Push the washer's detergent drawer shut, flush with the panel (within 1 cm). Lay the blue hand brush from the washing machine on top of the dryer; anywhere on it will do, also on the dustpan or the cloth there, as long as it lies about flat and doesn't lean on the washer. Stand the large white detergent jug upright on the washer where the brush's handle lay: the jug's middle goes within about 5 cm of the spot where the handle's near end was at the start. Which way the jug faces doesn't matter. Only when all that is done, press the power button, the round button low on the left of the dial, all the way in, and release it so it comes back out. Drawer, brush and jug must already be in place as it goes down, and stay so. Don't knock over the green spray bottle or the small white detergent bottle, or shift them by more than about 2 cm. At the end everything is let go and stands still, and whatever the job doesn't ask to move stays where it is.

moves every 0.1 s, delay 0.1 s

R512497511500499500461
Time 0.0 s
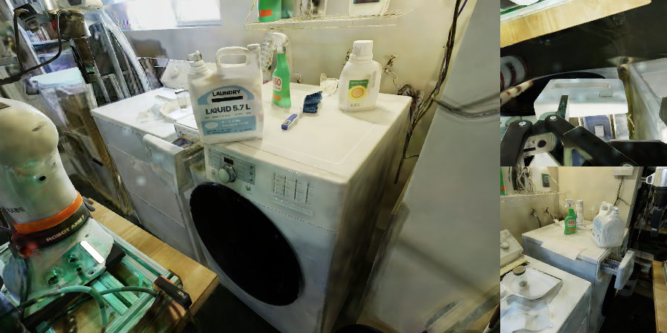C533 R386535427505599485436515576088e360461320

R524494523501498501461
R542489540501496501462
R556485554501494502473
R566482563501493503483
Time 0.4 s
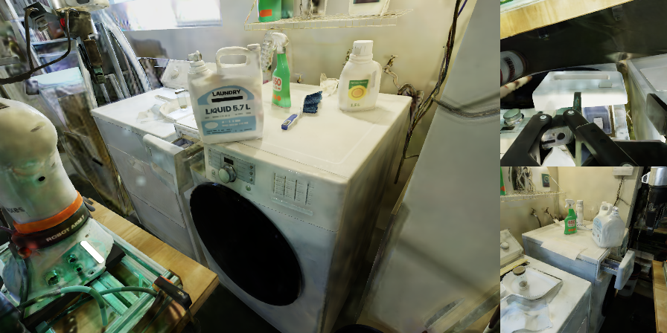C533 R392534432506599486435514575060e362459324

R570482568500493504493
R573483569500492504500
R574484569500492504500
R576486567501492503500
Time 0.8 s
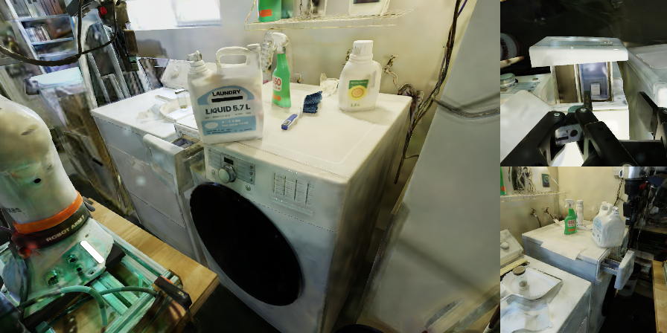C533 R411530448504599488430511571048e372453341

R578487564501492503500
R582489559502492503500
R585491554502492504500
R589495547502492504500
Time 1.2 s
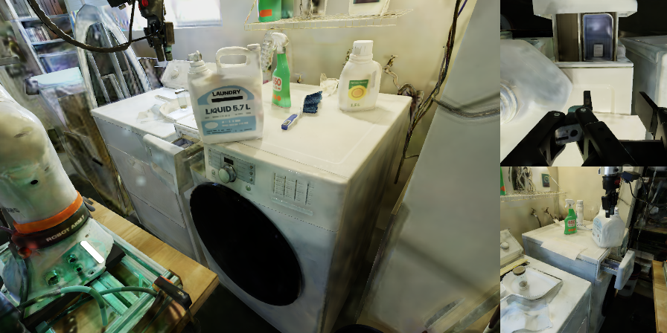C533 R432527464502600490426508566048e386452359

R591497541502493504500
R593501532502493504500
R593503526502493504500
R593505518502493504500
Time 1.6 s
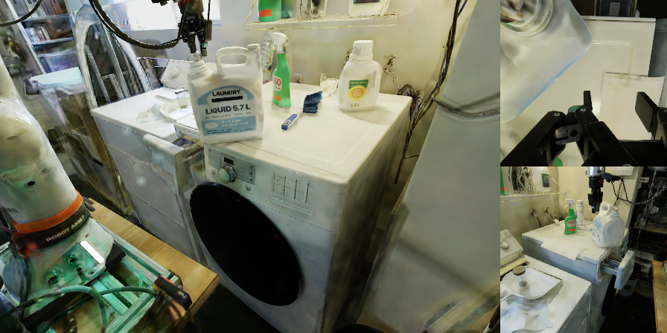C533 R458528475499600494422503562048e401456373

R593506513502493504500
R593508506502494504500
R593510502503494504500
R591513496504494505500
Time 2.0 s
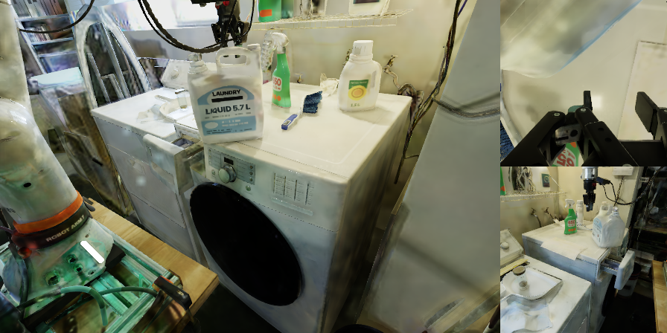C533 R484532477495600497419498558048e416464382

R590516492505495505500
R586521488505495505500
R583525485506495505500
R578532483506496505500
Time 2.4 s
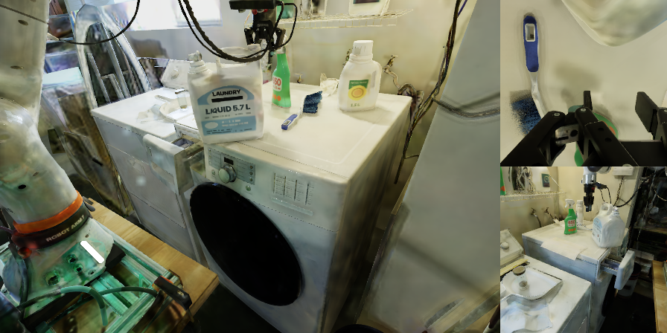C533 R510538472492600500417494555048e431475387

R574538482507496504500
R561542485506497503500
R549545488505497502500
R531539495504497501500
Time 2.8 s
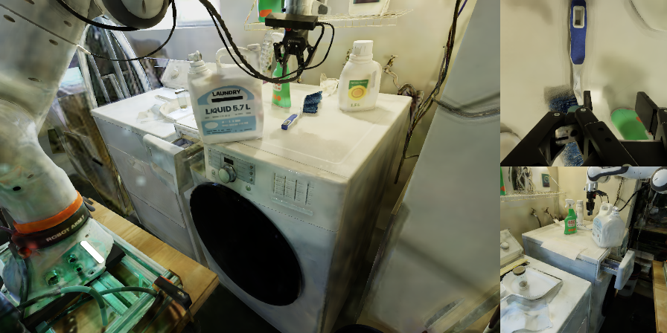C533 R531551465488599504416488552048e444488388

R519533502503498500500
R511518506503498499500
R507505507503499499500
R506497506503499498500
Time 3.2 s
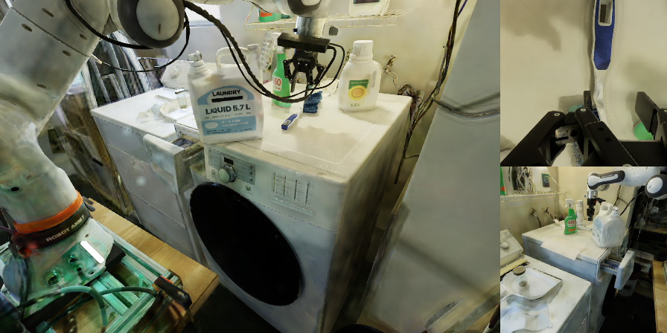C533 R536563463486599505415486551048e448495389

R505493506503499498500
R505494505502499498500
R504494504
R503495503
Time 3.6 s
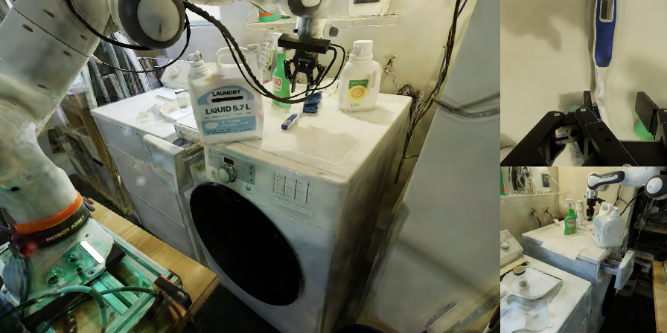C533 R537563464487599506415486551048e449495389

R502497502
hold
hold
hold
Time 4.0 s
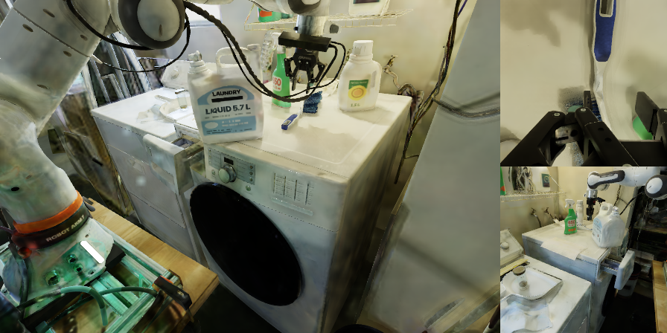C533 R537561465488599507415486550048e449495389

hold
R500514501
R499526502500502500500
R497541503
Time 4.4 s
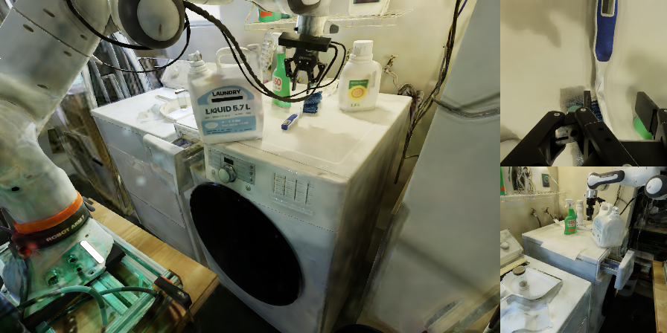C533 R538562465489599507415487550048e449496389

R495550502
R494539500
R493534500500502501500
R493529500
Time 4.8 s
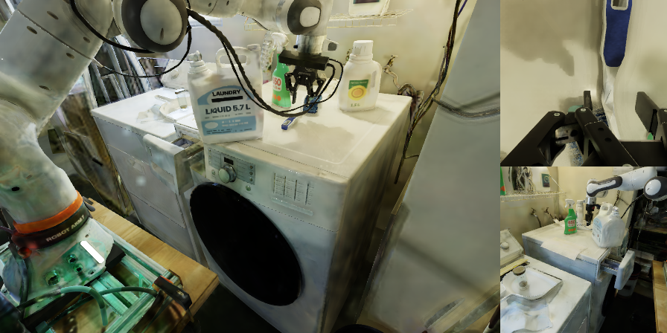C533 R538575466489599507415487551048e449497390

R492525500
R492523499
R493517499499502501495
R494512499499502501495
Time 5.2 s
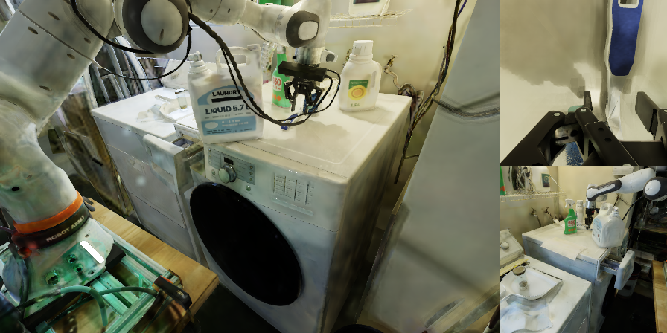C533 R537581466489599508415486551048e449497390

R495508499499502501492
R495507500
R495507500500502501460
R495507500500502501461
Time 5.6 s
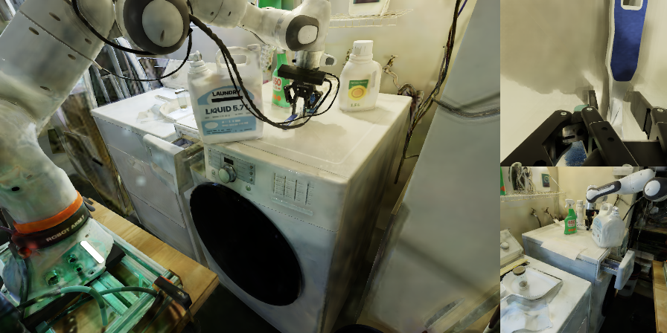C533 R537584466488599507415486551039e449498390

R495506500500502501462
R494506500499502501472
R494506500499502501482
R494506500499501501485
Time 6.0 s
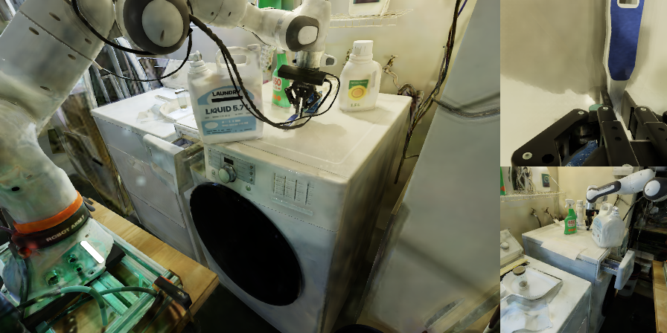C533 R537584466489599508415486551015e450498390

R494499500499501501485
R495491499499501501485
R495476499
R495461498
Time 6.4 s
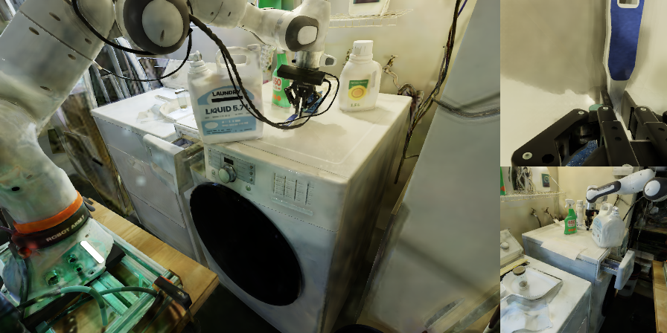C533 R537584467488599508416486552015e449498390

R496447498
R497435497
R498446497
R499461498
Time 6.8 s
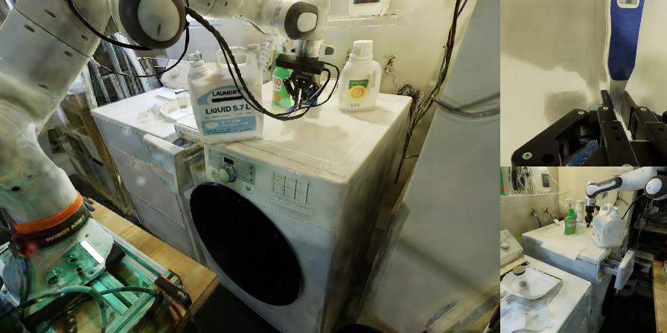C533 R536574467488599507416486553015e448496390

R499477498
R499487498
R499489498
R499489499
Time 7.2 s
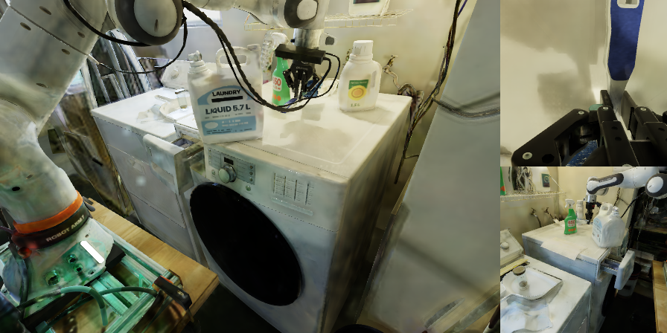C533 R536569466489599507416486553015e448494389

R500489499
R501491500
R502495500
R502499500
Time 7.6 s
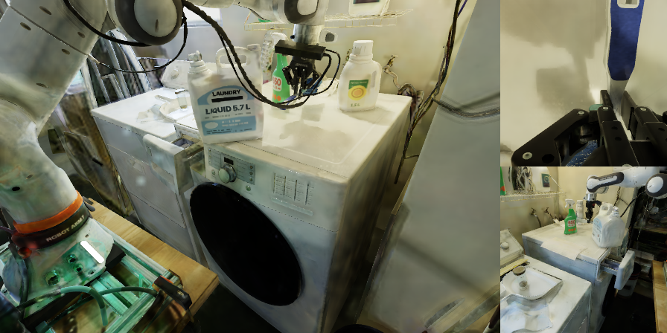C533 R535566466488599507416486553015e448494389

R502502499
R502503499
R502503499
R502502500
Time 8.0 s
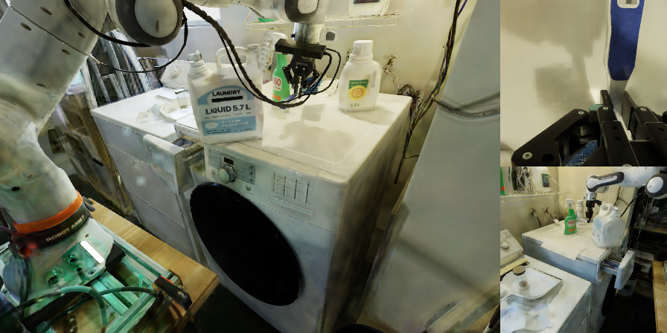C533 R535566466487599507416486553015e448494389

hold
hold
hold
hold
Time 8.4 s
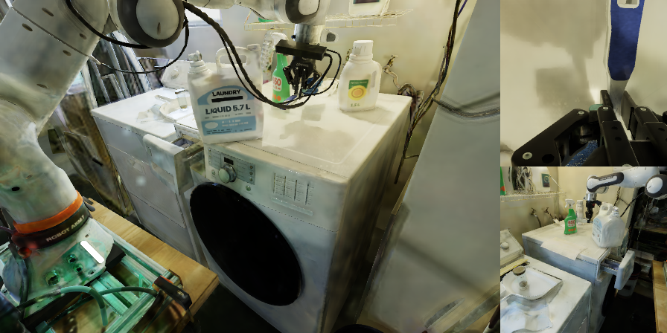C533 R536567466487599507416485553015e448495389

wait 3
R501483497500499499490
R502466495501499498490
R504442490502499497490
R504423485502498495490
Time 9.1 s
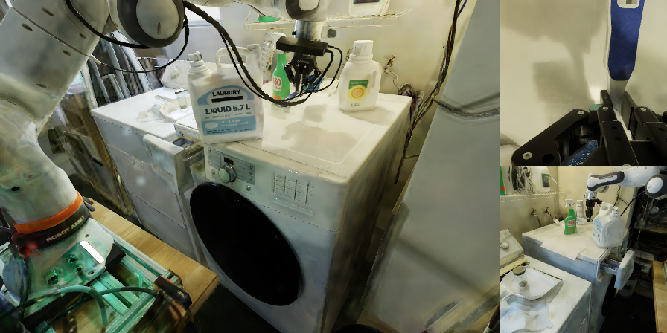C533 R537563466489599508416486553015e448494389

R503410479502498494490
R502404476502498492490
R495406478502498492490
R489411480501499492490
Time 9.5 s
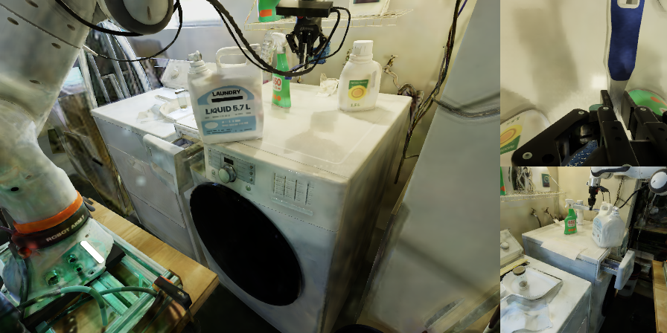C533 R539537461496599510416491553015e445488386

R478421488500498494490
R469430495499499495490
R456440506498499497490
R446447515497500498490
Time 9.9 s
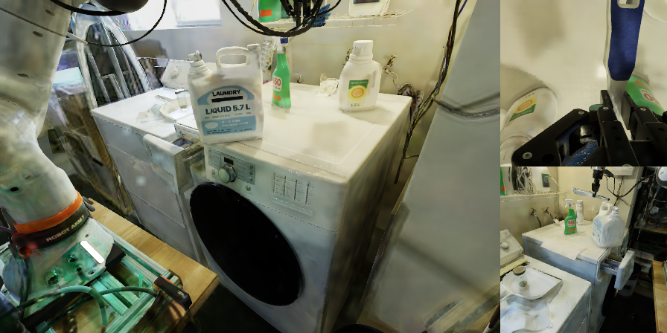C533 R534513458502599512415496552015e440480384

R433457525496500499490
R425465532496501500490
R420479536496501501490
R417491537495502502490
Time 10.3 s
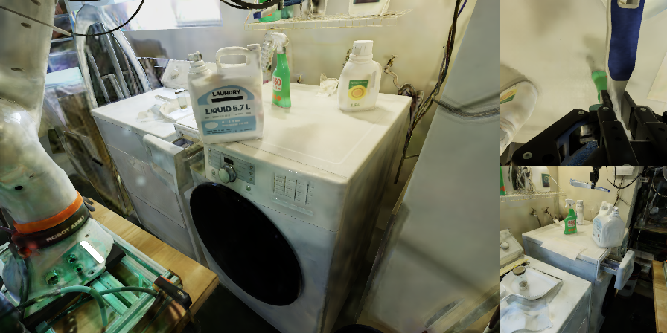C533 R516499467503599510415497552015e432474386

R418508536495503503490
R420519536495503503490
R423531534496504503490
R428538535497504502490
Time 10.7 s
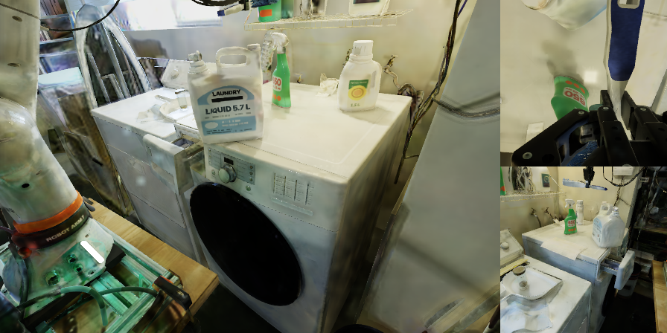C533 R492499481499600507416496554015e423470388

R431546533499505502490
R432551531499505501490
R434555528500505501490
R434557526500505501490
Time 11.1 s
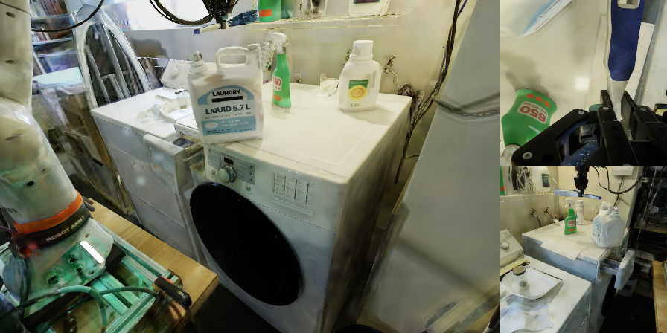C533 R471512494497600505418494557015e416467389

R435560523501504501490
R436561520501504502490
R437563518502504502490
R438564516502505502490
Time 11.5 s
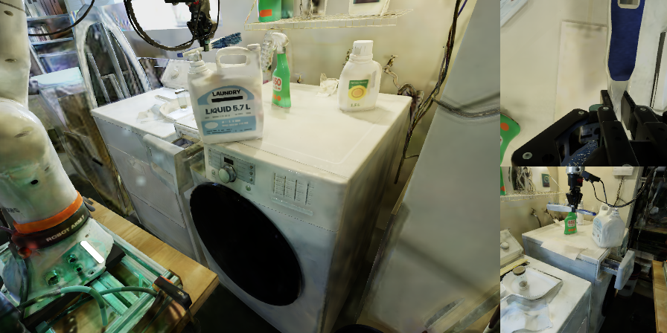C533 R452529505495600504420493559015e411466390

R439566514502505502490
R440567514502505502490
R442570514502505502490
R444572515503505502490
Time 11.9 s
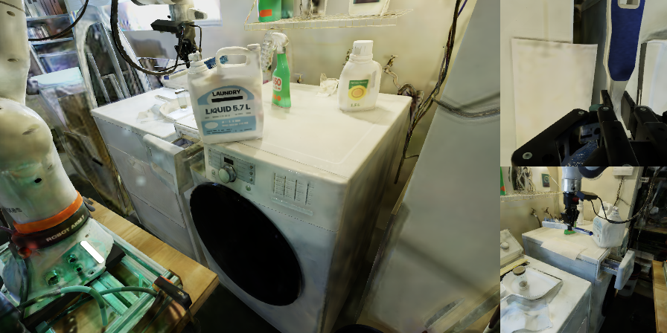C533 R433548512493600505422491562015e408466393

R448575515503505502490
R451577514503505502490
R456579512502505501490
R461580511502505501490
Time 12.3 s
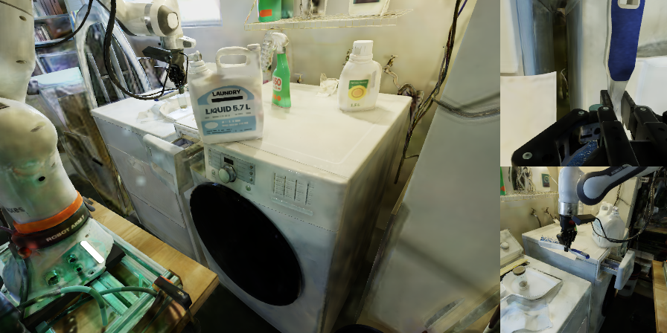C533 R416570517490599507424488564015e406470399

R470574508502505501490
R479568505502504500490
R490554502502504500490
R498542500502503499490
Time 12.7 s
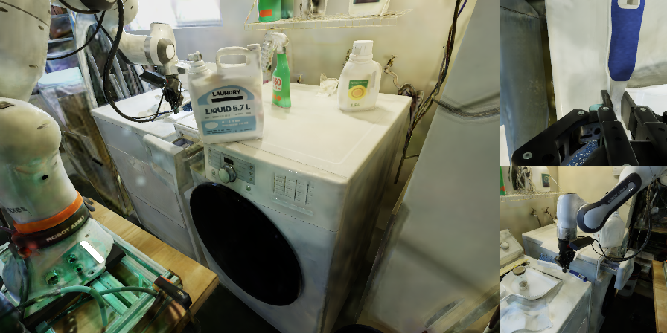C533 R405592521488599508426486566015e407477406

R503529498501503499490
R505520497501502498490
R505511497501502498490
R504506498501502498490
